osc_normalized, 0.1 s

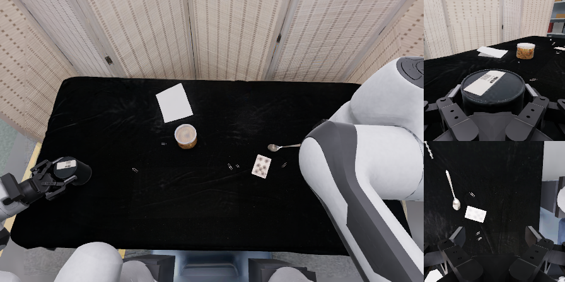R 327 -250 320, 0 1 -100, -100 3 0, 85. L 356 522 83, 68 -71 -18, -72 -69 0, 80. Camera 133 -9 861, 41 2 -91, 4 -100 -1

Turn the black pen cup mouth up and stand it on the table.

[0.000, 0.000, 0.000, 0.000, 0.000, 0.000, -1.00, 0.002, -0.063, 0.050, -0.004, 0.045, -0.033, 0.06]
